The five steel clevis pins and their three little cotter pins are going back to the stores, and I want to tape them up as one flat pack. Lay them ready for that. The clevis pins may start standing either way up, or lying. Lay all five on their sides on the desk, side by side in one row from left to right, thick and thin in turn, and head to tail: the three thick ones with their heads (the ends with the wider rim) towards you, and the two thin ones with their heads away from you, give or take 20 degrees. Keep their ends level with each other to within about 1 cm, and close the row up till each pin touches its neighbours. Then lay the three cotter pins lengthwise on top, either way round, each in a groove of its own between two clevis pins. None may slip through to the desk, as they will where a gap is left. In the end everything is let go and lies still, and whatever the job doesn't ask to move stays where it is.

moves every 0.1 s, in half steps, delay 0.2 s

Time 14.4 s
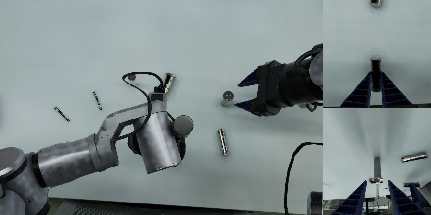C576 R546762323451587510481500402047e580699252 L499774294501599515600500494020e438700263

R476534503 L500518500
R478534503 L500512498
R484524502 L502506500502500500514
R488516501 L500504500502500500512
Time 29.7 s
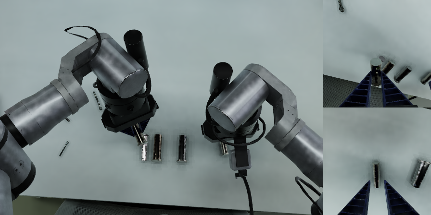C576 R538772299502599485401500485031e581693258 L485766300508597477596499526020e435685274

R504500503 L487542477493540493490
L492530487496518497490
L496510497
hold
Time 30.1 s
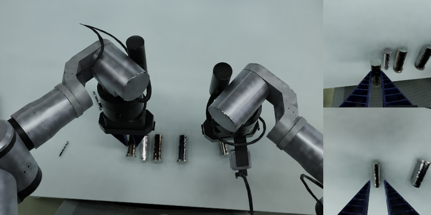C576 R538772299503599485401500485031e582691259 L483772294506595470599492494020e437686274

hold
hold
hold
hold
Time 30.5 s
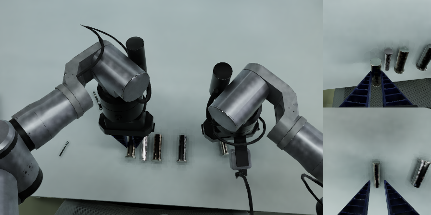C576 R538772299502599485401500485031e582691259 L483772294506595470599492494020e437687273

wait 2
R502510496 L498512500
R503520494 L498522500
R503526492 L500526496
R501524494 L502526498
R499518494 L502520498
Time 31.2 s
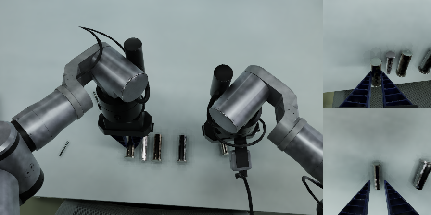C576 R539775298503599485401500486031e582691258 L483775295506595470599491494020e438688273

R499514494 L502512498
R498508496500498502469 L500506500500502502514
R498504496500498502469 L500504498500502502512
R496466497500490502485 L500490500500500500509
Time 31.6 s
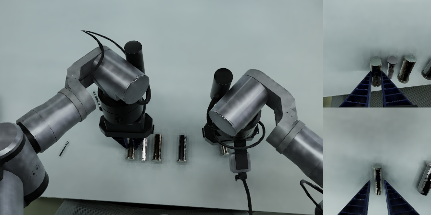C576 R539778298502599485401500485015e582692258 L483778295506595470600492494022e439689273

R492432497502480504487 L498474500
R476438505507448509487 L488450501505472505500
R466462500508420513487 L482432504507446509500
R463484494507414511490 L476452503507428509500
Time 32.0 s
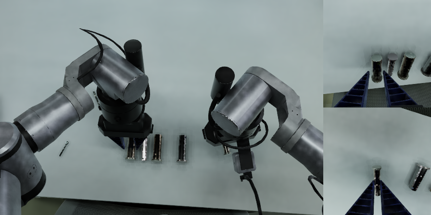C576 R537769297502599487406497465014e585690258 L482772295507596472600494505031e434688272

R463494496509414511490 L478478501507414509500
R463498494509412509490 L474490499505408505500
R465498496511414507490 L476490501504408503500
R463498496511414507490 L474490501502408500500
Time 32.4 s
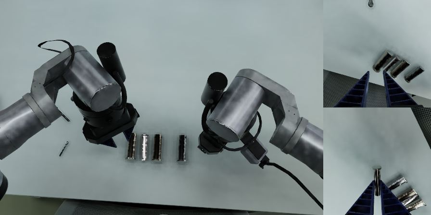C576 R529767296500600494448495414014e585686261 L476765296515597483577500563031e418687266

R463500494511412505490 L476488499500410496500
R461500495510412503490e481504506 L476492501498422496500e459522441
R459498493510412503490e479506507 L482492500497436494500e473524447
R461498495510414501490 L494496497498466496500
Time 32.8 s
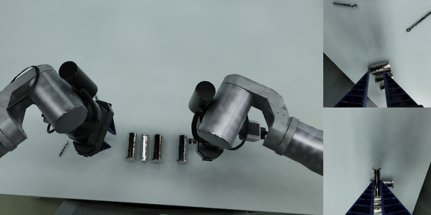C576 R522767296498600501513502401014e583684263 L470763297522597496521500598031e407688256

R463498496512414499490 L498498498502494500500
R461500495514414498490
R463500494514414496490
R461500495513412494490
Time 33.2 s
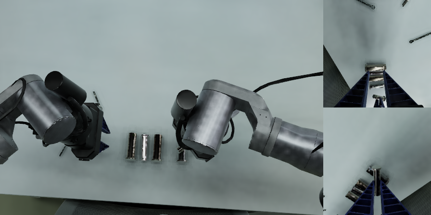C576 R515767295495600508571509430014e578683266 L469763296524597499506500600031e404691251

R461502495515412492490e467500510
R471522495511434493490e470514500
R477538493505456495490
R491528495504478498490
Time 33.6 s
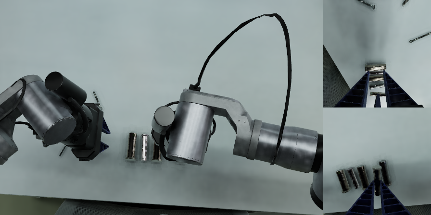C576 R507768294493599515598509485014e573683268 L469763296524597499506500600031e404691251

R498508496
hold
hold
hold
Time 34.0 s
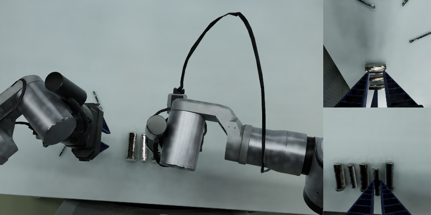C576 R507772294493599516599508494014e571684267 L469763296524597499506500600031e404691251

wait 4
R498512498
R496522497
R495528495
R496528498
R498520498
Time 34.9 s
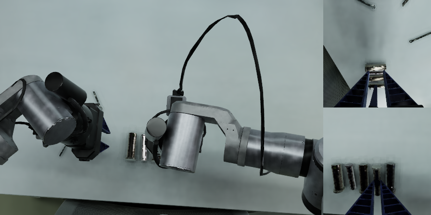C576 R506775294492598516599508494014e570686267 L469763296524597499506500600031e404691251

R500514498
R500508500500500498514
R500504500500500498512
R502494500500500500509 L518516498
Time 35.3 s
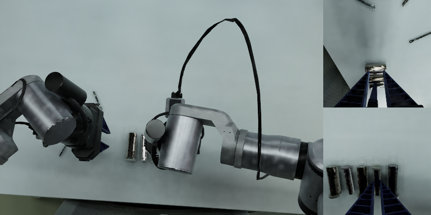C576 R505778294493598516599508494016e569687266 L469763296524597499506500600031e405691251

R502484500 L538532495
R508456501497518504500 L539538491
R514432500493536509500 L526534495
R521450504490556515500 L512520497
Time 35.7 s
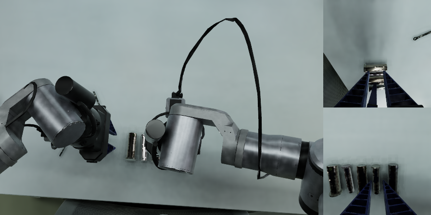C576 R506774293493599514599509489025e572686266 L475768296524597499506499600031e407693252

R520480502486572520500 L506506497
R526498497482578518500e541536459
R524498497482578518500e537538455
R526500497480580517506
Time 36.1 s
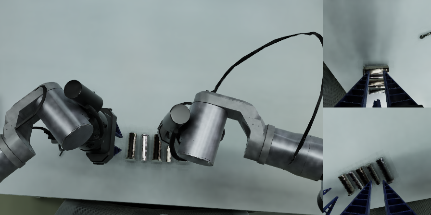C576 R511768294487599511579517442025e580687262 L476770296524597499506500600031e409695252

R526500499478578515506
R524502497476578515500
R524502499475578513500
R520510498481564510500
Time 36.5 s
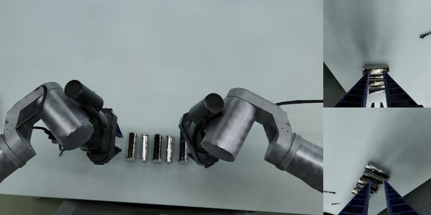C576 R516768293480598504530510405030e587693254 L476770296524597499506500600031e410695252

R516518498485548508500e504528465
R508514497490524503500e497520478
R500504498496506502500
R498500502
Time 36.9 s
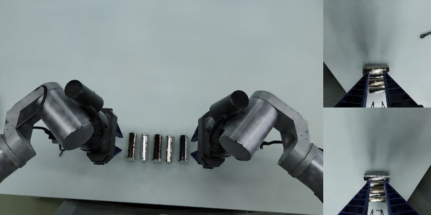C576 R520770293476597501494500400030e589697249 L476770296524597499506500600031e410695252

hold
hold
hold
hold
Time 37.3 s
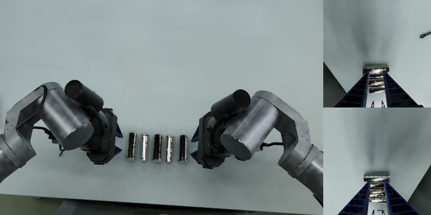C576 R520770293475597501494500400030e589698248 L476770296524597499506500600031e410696252

R504514498 L500516498
R506528497 L500530496
R502538498 L501536494
R494538499 L505536495
R486522498 L514522496
R480508498 L520508496
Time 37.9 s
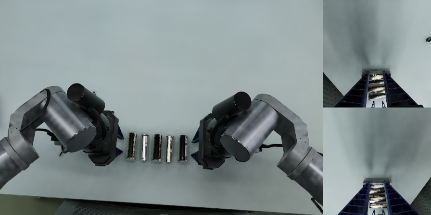C576 R520777293475597501494500400030e588699247 L477777295524597499506499600031e411697251

R478500501 L520500500
R480500502 L518500500
R482500502 L518500500
R482500502 L518500498
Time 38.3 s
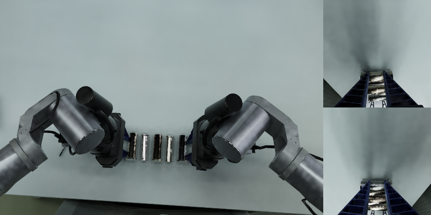C576 R516778293475597501494500400030e585700248 L481778295524597499506500600031e414699252

R482500502 L516500498
R480500500 L516500498
R484500502 L516500500
R486500502 L514500500
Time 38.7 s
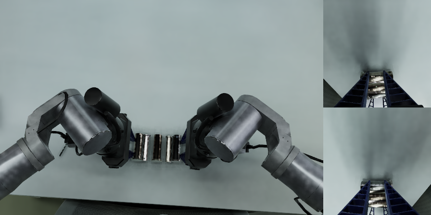C576 R512778293475597501494500400030e582700249 L484778295524597499506500600031e416700253

R494500501 L506500499
R496498500
R496498500
R496498500
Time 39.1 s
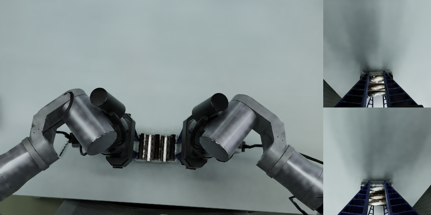C576 R511778293475597501494500400030e581701249 L486778295524597499506500600031e417700253

R496498500
R496498500
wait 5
R500498500 L500500500
R502500500 L496500500
R506500499 L494498501
R508500499 L492498501
R514500498 L490500501
R518502498 L484502502
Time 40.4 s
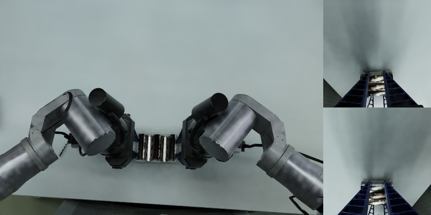C576 R511777293475597501495500400030e581700249 L485778294525597499506500600031e417700253

R522484499 L480480502
R524464499 L478456505
R541442519500502498507 L454444522503514506500
R555430536502502498507 L430442537507530511500
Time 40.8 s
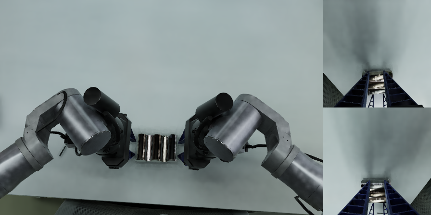C576 R513773293474597501495499400030e584698250 L483773294525597498506500600031e414697254

R575436555502502496511 L404464554510538515500
R586448560500500498508 L392488555510544517500
R583464556502502498509e523474509 L380500557509544521492e488472514
R572474546502504496506e515482506 L384500554506544519492e494476515
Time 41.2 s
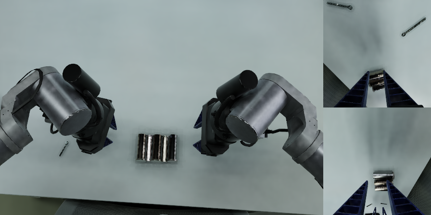C576 R525760302474597501495499400044e590693252 L466766303516599499535495593031e409689258

R539488522 L390510556504540518492
R521498510 L391520551504540518500
R510502499 L427536531502524514500
R510502499 L456548517499510508500
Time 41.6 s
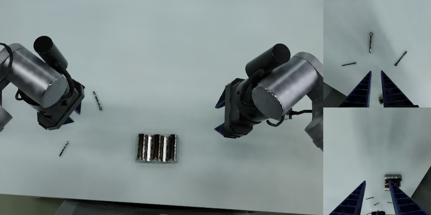C576 R533756308475597502494501400050e592689254 L444768314504600500566498575020e408685261

R510502499 L484532504
R510502499 L488508501
R508502499 L492498503
R504502500 L492500501
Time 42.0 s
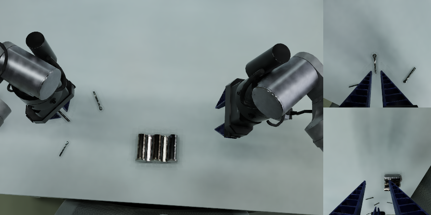C576 R533756308475597502494500400050e592689254 L439774316501600499570500572020e410685262

R504502500 L494500501
L494500501
L496500500
hold
hold
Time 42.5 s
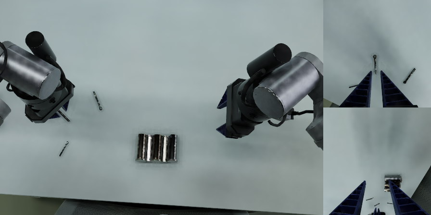C576 R534756308476597502494500400050e593689254 L439774316500600499569500572020e411686262

hold
L496514500
L494530501502502500500
L498528496
L499520494
L500512498
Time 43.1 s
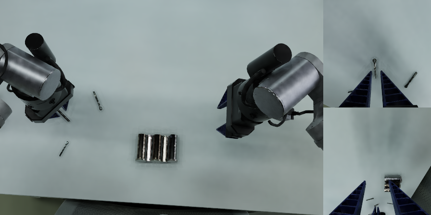C576 R534756308476597502494500400050e593689254 L438778316500600500570500571020e411686262

L500508498
L500506498498500500481
L500504498498500500481
L507468493500502500494
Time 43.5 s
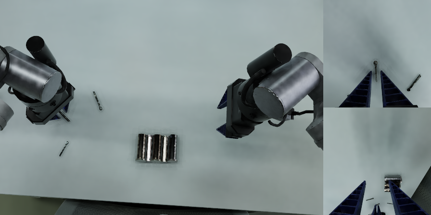C576 R534756308476597502494500400050e593689254 L438779316500600500570500571007e411687262

L513432490500506500500
L550428482502524500500
L589440469502540500500
L612470458500550500498
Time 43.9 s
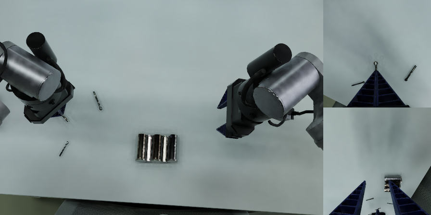C576 R534756308476597502494500400050e593689254 L442769314499600500575500566004e411685262

L620492455500554500498e548524516
L623500449500556498498e558528517
L623498451500554498498
L619504453500552500498
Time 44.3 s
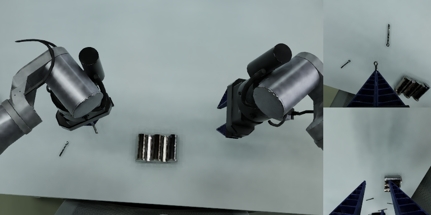C576 R534756308476597502494500400050e593689254 L466765305500600500594500533003e418687266

L617508454500552500498
L581524466500538500498
L550540480500522500498
L517530492500508502498
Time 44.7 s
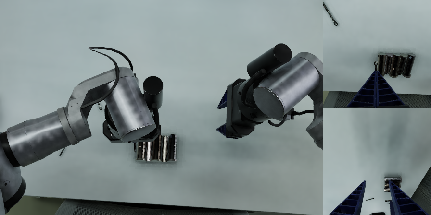C576 R534756308476597502494500400050e593689254 L489767296501600500600500498003e431690269

L505510495
hold
hold
hold
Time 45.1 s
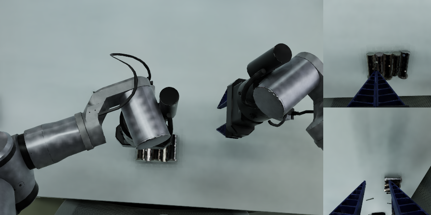C576 R534756308476597502494500400050e593689254 L491771295500600501600500494004e435692269

L500506498
L500512498498498498498
L500514496
L502510496
L502506498500500500514
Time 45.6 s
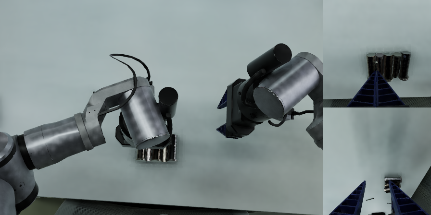C576 R534756308476597502494500400050e593689254 L491773295500600500600500495004e435692269

L500504498500500500506
L500492498
L500482498
L462464501500510500500
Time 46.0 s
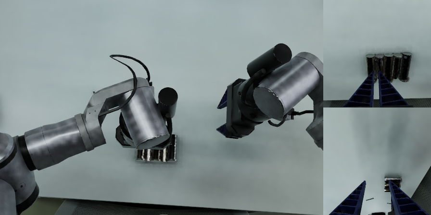C576 R534756308476597502494500400050e593689254 L491773294500600500600500495008e433692269

L424452501500520500500
L393470501500524500505
L385490498500528498505
L377500497500528500506
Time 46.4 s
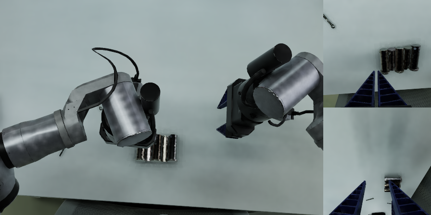C576 R534756308476597502494500400050e593689254 L478766295500600500598500482009e422687267

L379500496500528500500
L385510496498528500505
L389520497498526500500
L423536497500516500500
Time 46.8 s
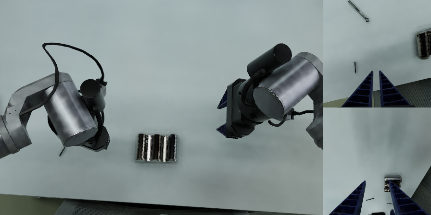C576 R534756308476597502494500400050e593689254 L452766295500600500592500460016e405681260

L455550497500506500500
L485534494
L495512495
L502500500
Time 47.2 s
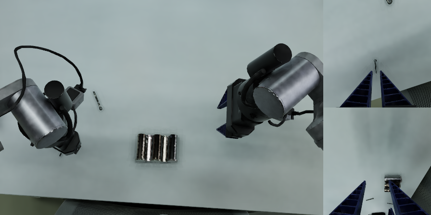C576 R534756308476597502494500400050e593689254 L441774295500600500588500453018e399679255

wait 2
L498510498
L495522495500498502500
L497524492
L499520494
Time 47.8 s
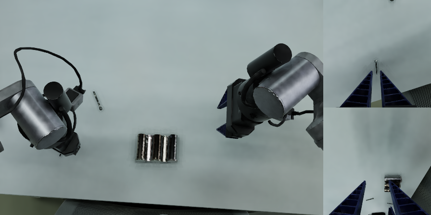C576 R534756308476597502494500400050e593689254 L441776295500600500588500453018e399680255

L498514498
L498512498
L500508498
L500506498
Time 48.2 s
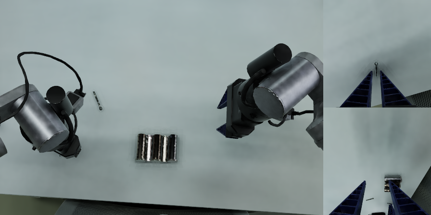C576 R534756308476597502494500400050e593689254 L441779294500600500589500454018e400682255

L500504498500500500483
L500504498500500500483
L504470498500498500494
L510434497
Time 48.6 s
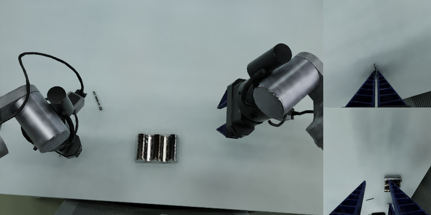C576 R534756308476597502494500400050e593689254 L441779294500600500589500454003e400681255

L551426506502490500500
L589440505502482500500
L617468502500480498499
L624488505500476498499e581548539
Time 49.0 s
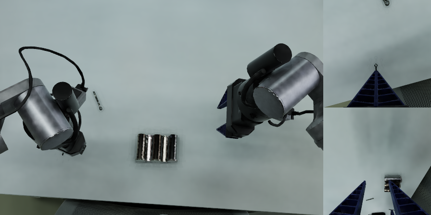C576 R534756308476597502494500400050e593689254 L450767293499600499593500462002e404681259

L623498501500474500499e591548535
L623498501500474500499
L619502504500476500499
L615508502500474500499
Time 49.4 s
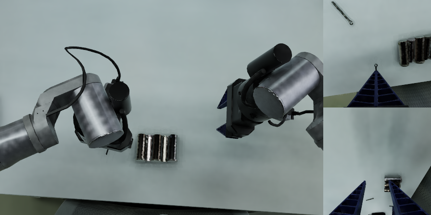C576 R534756308476597502494500400050e593689254 L477765294500600499598500481002e421688266

L579526501500482500499
L548540500500490500499
L516526500500494502499
L504508500
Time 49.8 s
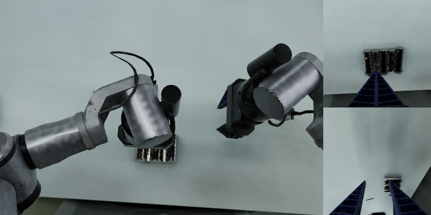C576 R534756308476597502494500400050e593689254 L495770294501600500600499495002e436693269

L498500502
hold
hold
hold
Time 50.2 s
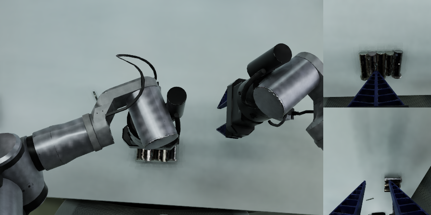C576 R534756308476597502494500400050e593689254 L495771294500600500600500496002e438694269

L500506500
L500514500
L500514500
L498510498
L500506498500500500514
L500504498500500502507
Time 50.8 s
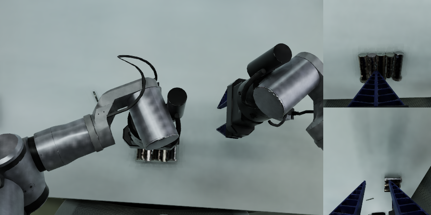C576 R534756308476597502494500400050e593689254 L495773295500600500600500496002e439694269

L500494498e497488508
L498484500e493484511
L473466527502492500500
L449454544500482500500
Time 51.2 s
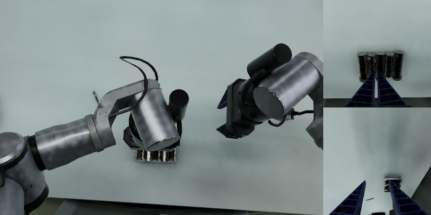C576 R534756308476597502494500400050e593689254 L495772294499600500600501495007e437692270

L426466567500472500505
L418486574500468498505
L409498577500464500506
L408502575500464500500
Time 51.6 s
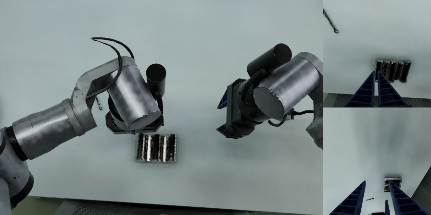C576 R534756308476597502494500400050e593689254 L482766306500600500599500513011e431688271

L414512573500466500505
L418520570500468500500
L445534547500478500500
L471546524500488500500
